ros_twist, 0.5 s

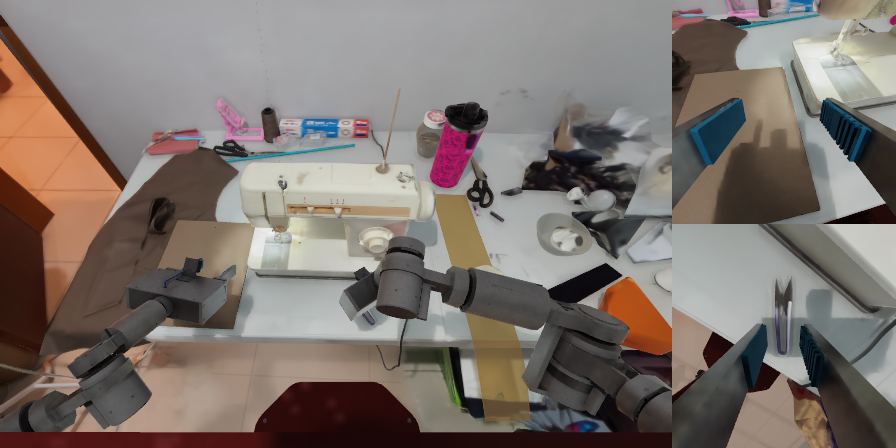R 338 -66 59, 15 10 -98, 55 -84 0, 31. L 396 268 109, 77 -17 -61, -21 -98 1, 69. Base. Camera 59 1 732, 59 0 -81, 0 -100 0

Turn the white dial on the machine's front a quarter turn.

right_twist: {linear: {x: 0.032, y: -0.018, z: 0.082}, angular: {x: -0.19, y: -1.00, z: 0.03}}
right_gripper: {position: 0.045}
left_twist: {linear: {x: 0.000, y: 0.000, z: 0.000}, angular: {x: 0.00, y: 0.00, z: 0.00}}
left_gripper: {position: 0.070}
cmd_vel: {linear: {x: 0.000, y: 0.000}, angular: {z: 0.002}}
